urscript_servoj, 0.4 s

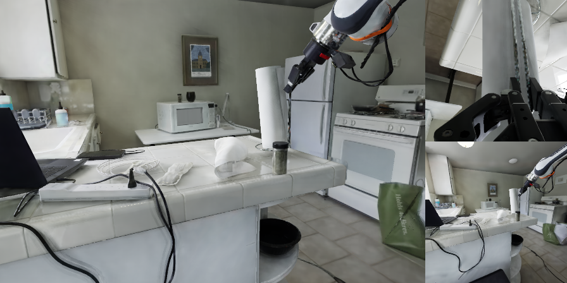R joints 8 -12 -20 -130 10 157 -23, 617 -126 236, 62 1 -79, -3 100 -1, 17. Camera 231 693 248, 66 -72 -21, -75 -67 -3
servoj([0.1398, -0.2017, -0.3479, -2.2686, 0.1667, 2.7343, -0.4079])
rq_move(206)

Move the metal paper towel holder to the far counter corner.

servoj([0.1421, 0.0507, -0.3755, -1.9818, 0.3184, 2.7115, -0.4569])
rq_move(255)
